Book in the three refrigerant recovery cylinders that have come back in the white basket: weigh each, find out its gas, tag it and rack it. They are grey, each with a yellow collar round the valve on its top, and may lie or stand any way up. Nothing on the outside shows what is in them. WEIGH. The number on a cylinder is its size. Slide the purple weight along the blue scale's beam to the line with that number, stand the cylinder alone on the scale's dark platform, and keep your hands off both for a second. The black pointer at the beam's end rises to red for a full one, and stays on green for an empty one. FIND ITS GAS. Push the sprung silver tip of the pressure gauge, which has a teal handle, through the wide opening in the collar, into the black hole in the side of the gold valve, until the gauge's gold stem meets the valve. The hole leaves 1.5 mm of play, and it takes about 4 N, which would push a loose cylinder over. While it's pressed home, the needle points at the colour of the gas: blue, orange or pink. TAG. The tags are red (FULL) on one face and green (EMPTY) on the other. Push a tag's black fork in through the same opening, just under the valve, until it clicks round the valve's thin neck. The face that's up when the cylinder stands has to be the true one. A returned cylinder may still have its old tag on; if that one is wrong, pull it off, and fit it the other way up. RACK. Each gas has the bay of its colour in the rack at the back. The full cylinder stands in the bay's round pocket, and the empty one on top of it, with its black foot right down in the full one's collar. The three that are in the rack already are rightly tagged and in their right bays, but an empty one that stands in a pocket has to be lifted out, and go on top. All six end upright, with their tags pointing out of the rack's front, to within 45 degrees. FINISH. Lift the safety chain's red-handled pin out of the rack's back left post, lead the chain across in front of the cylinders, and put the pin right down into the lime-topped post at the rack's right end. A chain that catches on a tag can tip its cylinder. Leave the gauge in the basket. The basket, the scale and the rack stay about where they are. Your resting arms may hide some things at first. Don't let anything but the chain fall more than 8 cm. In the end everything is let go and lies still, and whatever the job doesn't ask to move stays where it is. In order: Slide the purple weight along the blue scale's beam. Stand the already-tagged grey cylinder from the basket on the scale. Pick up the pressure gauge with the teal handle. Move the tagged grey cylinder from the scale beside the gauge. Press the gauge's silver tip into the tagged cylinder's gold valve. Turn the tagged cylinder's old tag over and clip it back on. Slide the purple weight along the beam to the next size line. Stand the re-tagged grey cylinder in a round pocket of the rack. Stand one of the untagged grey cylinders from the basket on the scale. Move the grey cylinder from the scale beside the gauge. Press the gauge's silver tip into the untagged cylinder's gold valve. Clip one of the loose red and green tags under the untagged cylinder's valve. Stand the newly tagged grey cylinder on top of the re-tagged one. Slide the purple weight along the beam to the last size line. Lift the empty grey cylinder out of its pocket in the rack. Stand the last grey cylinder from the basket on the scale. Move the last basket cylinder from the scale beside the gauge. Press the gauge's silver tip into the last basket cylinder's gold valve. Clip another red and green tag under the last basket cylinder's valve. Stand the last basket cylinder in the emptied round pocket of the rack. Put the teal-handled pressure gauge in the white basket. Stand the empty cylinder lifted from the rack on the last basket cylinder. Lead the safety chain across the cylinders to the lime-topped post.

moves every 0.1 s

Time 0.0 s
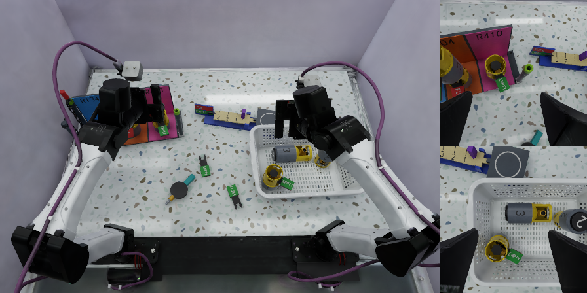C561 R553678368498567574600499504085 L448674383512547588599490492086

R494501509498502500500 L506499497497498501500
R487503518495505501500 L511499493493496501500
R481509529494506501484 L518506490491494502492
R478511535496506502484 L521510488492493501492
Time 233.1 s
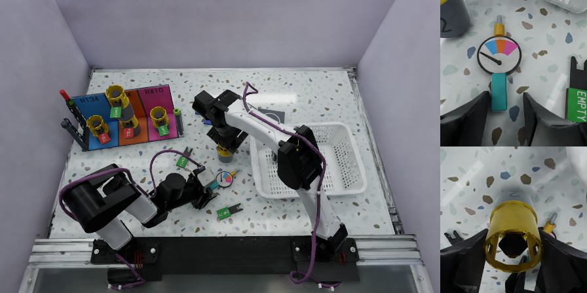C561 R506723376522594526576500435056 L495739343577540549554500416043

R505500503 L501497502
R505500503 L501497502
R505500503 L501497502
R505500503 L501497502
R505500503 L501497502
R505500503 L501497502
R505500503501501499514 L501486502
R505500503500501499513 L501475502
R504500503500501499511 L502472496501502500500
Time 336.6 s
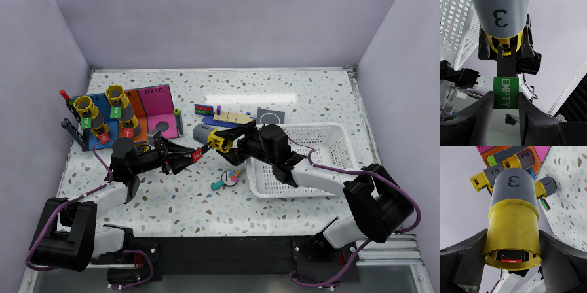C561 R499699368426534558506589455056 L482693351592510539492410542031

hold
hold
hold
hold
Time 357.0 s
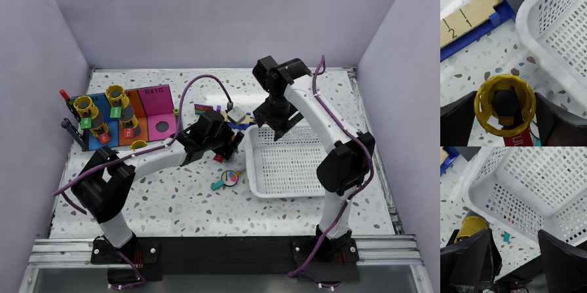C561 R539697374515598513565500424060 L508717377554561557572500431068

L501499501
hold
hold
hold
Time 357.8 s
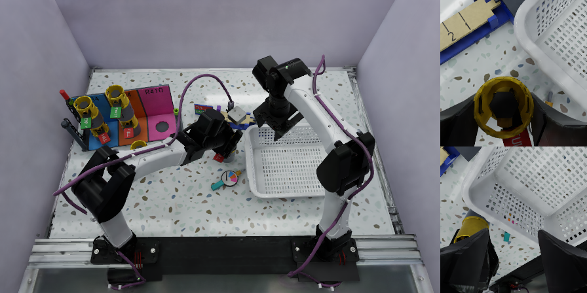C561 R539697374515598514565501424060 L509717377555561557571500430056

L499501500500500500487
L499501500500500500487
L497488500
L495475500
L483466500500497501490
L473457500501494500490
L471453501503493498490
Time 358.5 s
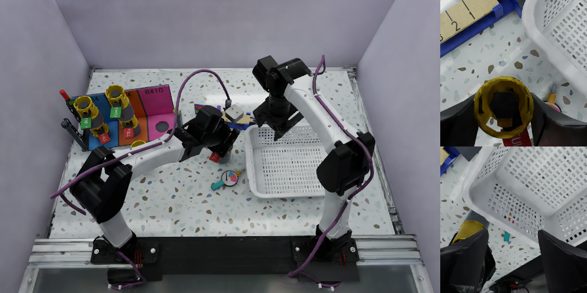C561 R539696374515598514565501424060 L504717377551567554573499432056

L463451502505490497490
L462450505508489494490
L458454505509487494490
L468463503509489494490
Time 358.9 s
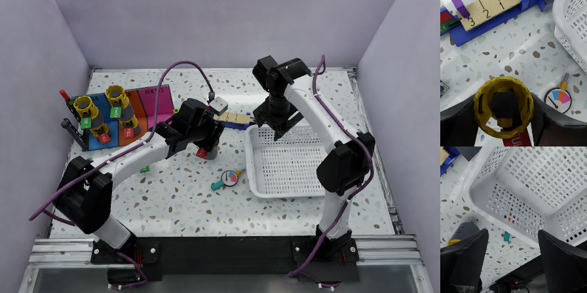C561 R539696374515598514565501424060 L492709378546567559579500439056

L465473500507489496490
L464479500506488496490
L456480501505486496490
L465477501506488496490
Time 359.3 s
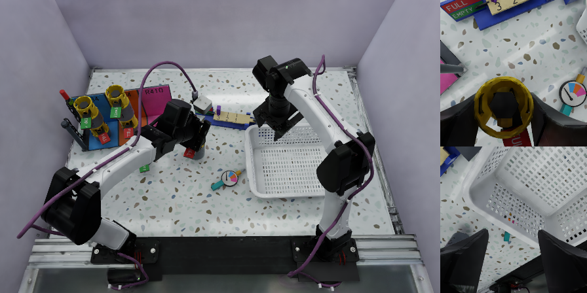C561 R539696374515598514565501424060 L480709378538568563585501447056

R493504495501500499500 L465474503508488495490
R485507491502500498500 L465474503508488495490
R479511486503501497500 L459476503508486495490
R482511487502501497500 L467477503507489496490
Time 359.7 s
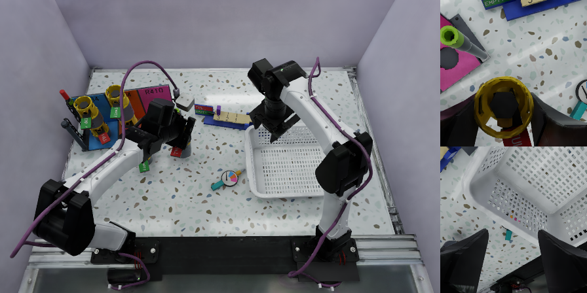C561 R535698372515598513565501424060 L468707378531567567591501458056

R480513484503502496495 L468478508508489496490
R479512484504503496495 L468480512508489496490
R475517480504503495500 L462482515508487497490
R480512483504502496500 L470482512508489497490
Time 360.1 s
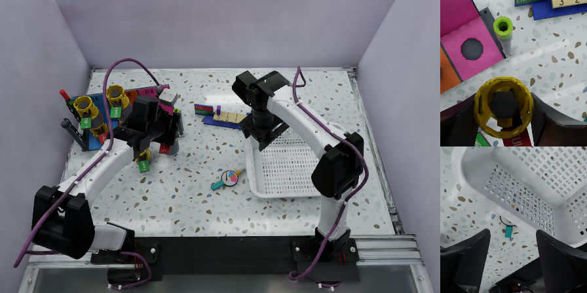C561 R527703367517598514565499424055 L457706381523567571595501469056

R479513483505502497495 L476482520508491497490
R479516483505504496495 L482483527509492497490
R474520479505504496500 L480484537509491497490
R477516482504502496500 L484482536510492498490
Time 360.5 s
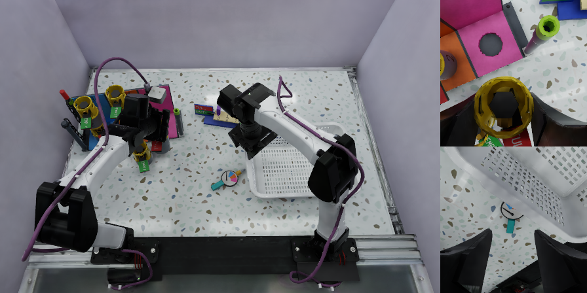C561 R519706361518597516564501423051 L449710385516570570597500477056

R477519482504503496495 L490475541512494497490
R478524484503504495495 L497468542515496497490
R475531480503504494500 L497466547516495497490
R480530482502502493500 L499467541515496497490
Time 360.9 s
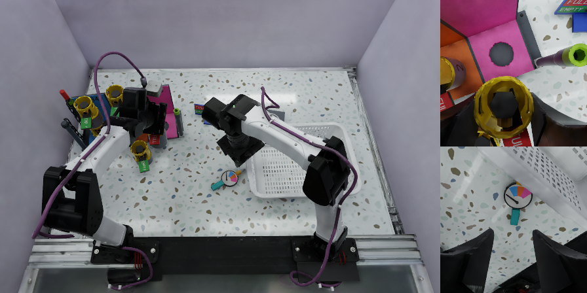C561 R510710356518597518562503422047 L446712392513570570598500481056

R480532482502502493500 L499471542514496498490
R484530486503503494500 L500473541513496498490
R488526489503503494500 L502473538514497498490
R490527489503502494500 L502474536514497498490
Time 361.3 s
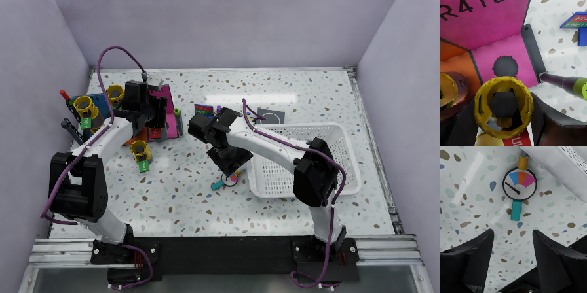C561 R504716352520596518561502421047 L445714399512570570598500483056

R493526490503502494500 L502473531514497498490
R495526491503502494500 L502473531514497498490
R498524492502501494500 L502474529513497498490
R500523493502501494500 L501476524513497498490
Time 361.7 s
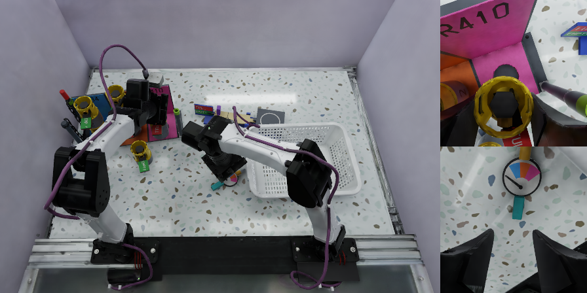C561 R500721350521596519560503420047 L446714403512569572599500483056

R502521494502501494500 L501478521512497498490
R503520494502500494500 L501479519511497498490
R504520494502500494500 L500481518511497498490
R504520494502499493500 L501483517510497499490
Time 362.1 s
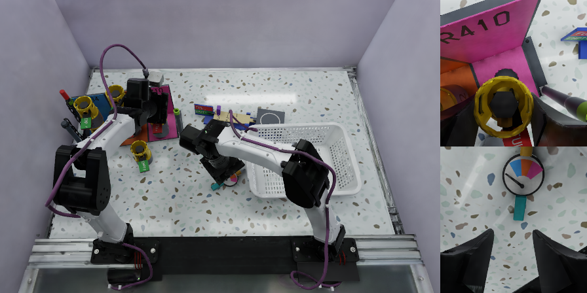C561 R499724349521596519559503419047 L446714404513567573599500483056

R504520494502499493500 L500485516510497499490
R505518494501499494500 L500485515510497499490
R506515494501499494500 L501485514509497499490
R507512495501499494500 L501485512509497499490
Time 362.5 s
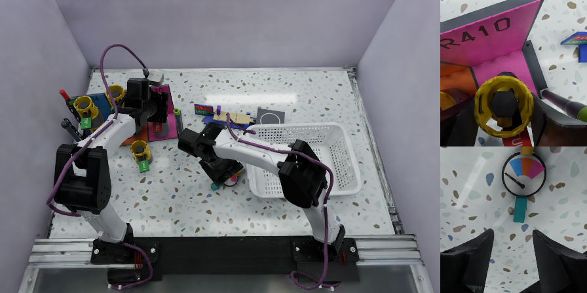C561 R498726349522596519558503419047 L446714405513566574599500483056

R507511495501499494500 L500485511508497499490
R507510495501499494500 L500485511508497499490
R507510495501499494500 L501485511508497499490
R507509495501499495500 L501485510508498499490
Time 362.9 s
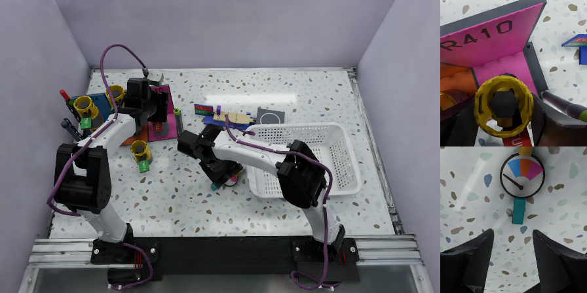C561 R499727348524595520559502419047 L446714406512565575599500484056

R506507497500499496500 L501485509507498499490
R504503499 L500487507506499499490
L501490503504500499490
L501493501
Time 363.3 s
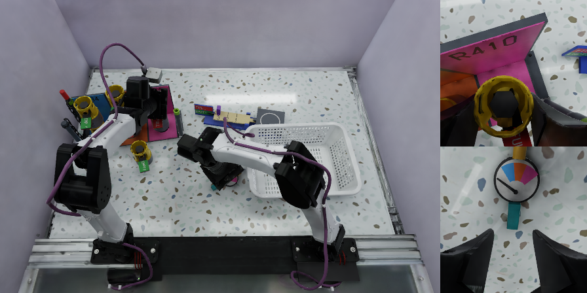C561 R500729347527594520559501419047 L446712408511562578599501486056

L501495499
L501496498
L501496498
L501497498
L500497498
L500497498
L500496498
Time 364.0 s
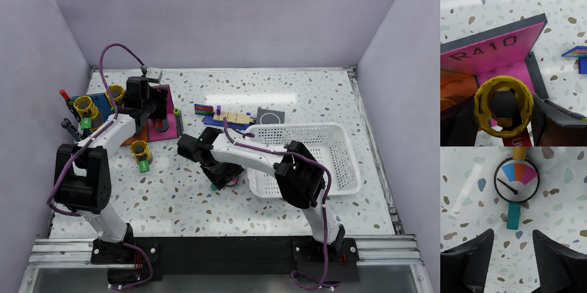C561 R500729348527594521559501419047 L446712408511561578599501486056

L500496499
L500497500
hold
hold
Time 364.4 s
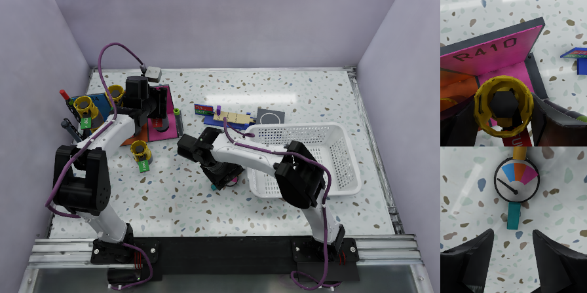C561 R500729348527594521559501419047 L446710408511560579599501486056

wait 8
R501510502500502500494 L501504501
R501519503500503500494 L501507502498500500490
R501521503 L501507502
R501526502 L500510503
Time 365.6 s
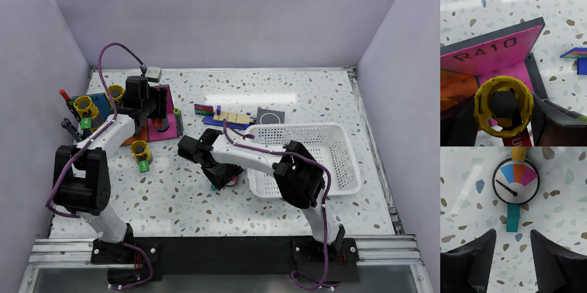C561 R500731347527594520559500419041 L446710408511560579599501486056

R500526503 L501511504497500500490
R500524503 L501513504497500500490
R499522503 L501515505496500500490
R499520503 L501516505496500500490
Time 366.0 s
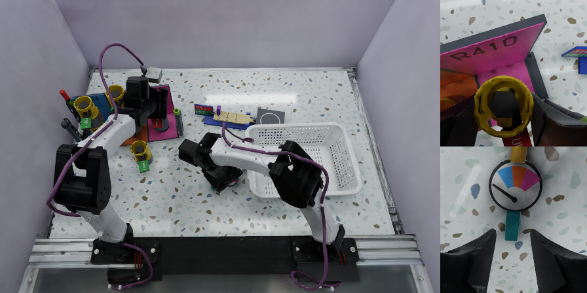C561 R500736347527594520559500419041 L446712408511562578599501486056

R500517503 L501513505497500500490
R500515503500502501493 L502512506497500500490
R501514502500502500493 L502511506
R501512502500502500490 L502512507497500500490
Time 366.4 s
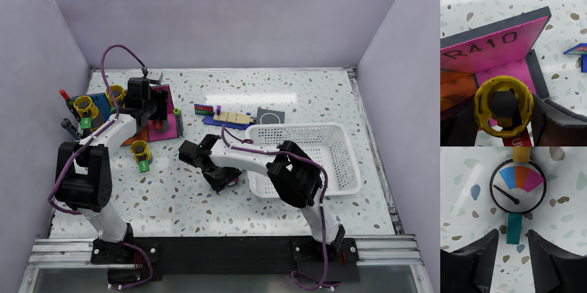C561 R500737348527594521559501419034 L446714408510563577599501486056

R502511502500502500494 L502513508497500500490
R502510501500502500492 L502511507
R503510501500502499495 L502511506
R502509502 L501511505
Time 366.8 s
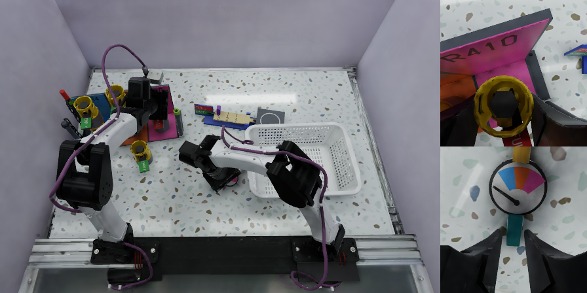C561 R500738348527594521558501419026 L446715409510563577599501486056

R502507502 L501510504
R502506501 L501510504
R502503501 L501509503
R501500501500500500474 L500507501
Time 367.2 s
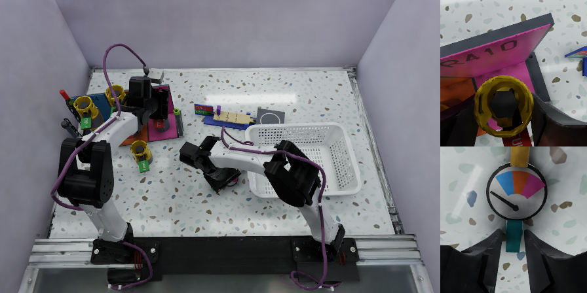C561 R500740348528594520557501418022 L446715410510563577599500486056

R500499501500500500474 L500507500
R500499500500500500482 L500507499
R500499500500500500483 L500507499
R500499500500500500483 L500507499
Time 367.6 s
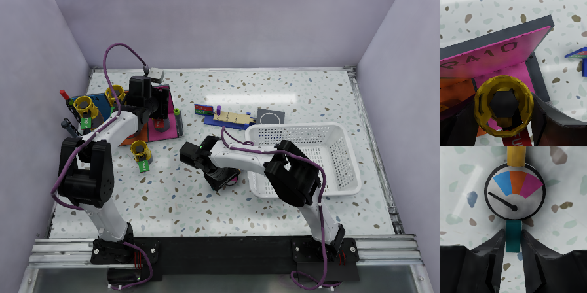C561 R500740348528594520557501418018 L446715411510563577599500486056

L500507499
L501507498
L500506498
L500507498
L499507498
L500507498
L500507497
L500507497
L500507497
L500507497
L500507497
L500507497
L500507496
R498485498 L500506495501500500490
R497472497500499500490 L500506493504500499490
R496457496 L499506492507500499490
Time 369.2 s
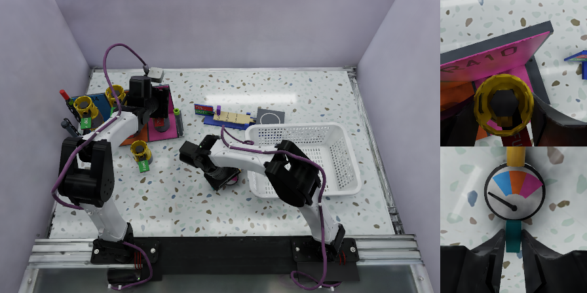C561 R500738348528594520557500418018 L446715412511561579599500486056

R495447496 L499506489508500499490
R497446495 L499506487506500499490
R503443493 L499506487
R507440492 L498506488
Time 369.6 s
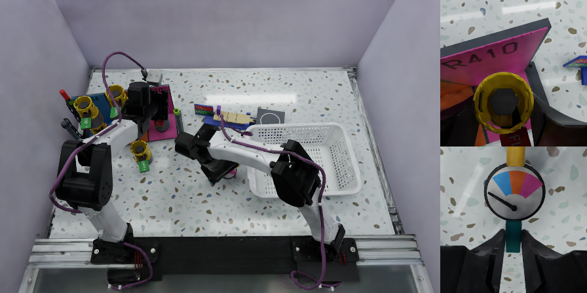C561 R498728349528594520557500418018 L446715412511554583599500487056

R510437491 L498507488
R508448491 L498507488
R521457494 L499507488
R534465496 L499507488
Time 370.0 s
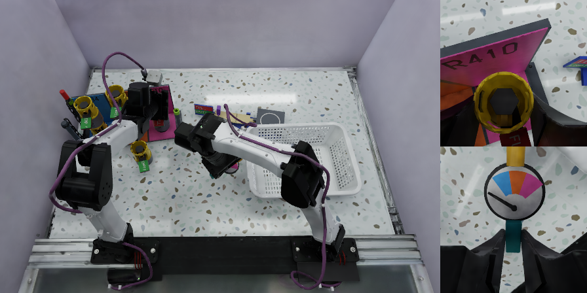C561 R500716349528594520557501418018 L446715412511553584599500487056

R544467499 L499507488
R537473499 L498507488
R539480501 L498507489496500500517
R540489500500496499490 L499507490496500500517
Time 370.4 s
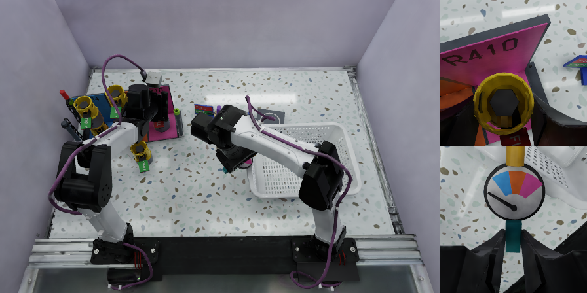C561 R512708349528594519555500416017 L446716411511553584599500487063

R547496501500496499490 L499506491495500501515
R534493505502496501490 L500499496
R531491508504496503490 L500493501
R531492508504495503490 L500490504
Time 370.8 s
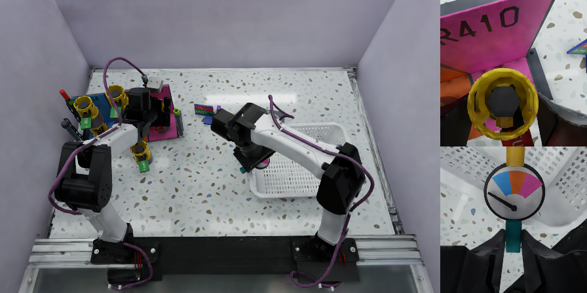C561 R524708349529594517554498416017 L446720407511558581599500487072

R541496508503495501490 L500488505504500500500
R533495509503496501490 L500488506504500500500
R532494509504495501490 L500490506504500500500
R533495509505494501490 L500493505
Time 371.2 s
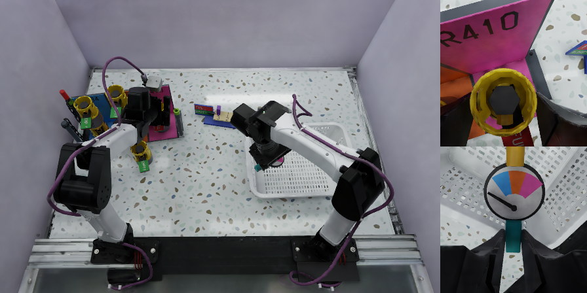C561 R534707351529594516553498416017 L446718407511557581599500487072

R542497509504494500490 L501494505
R534495509504495500490 L501494505
R532498510505494500490 L499491500
R532504510504493500490 L499489493
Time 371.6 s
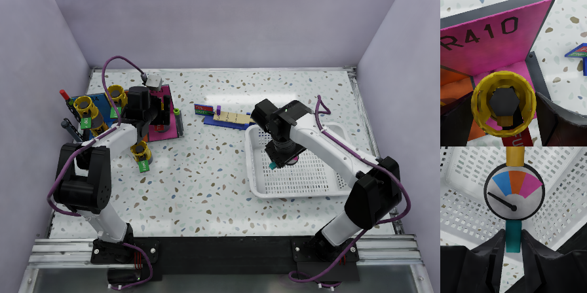C561 R547708352528595516554498416017 L446717408511556582599500487072

R540510509503494499490 L498488486
R531505510504495500490 L498493486
R521514510505494500490 L496498475497500500500
R514525510505493501490 L495506465493500501500
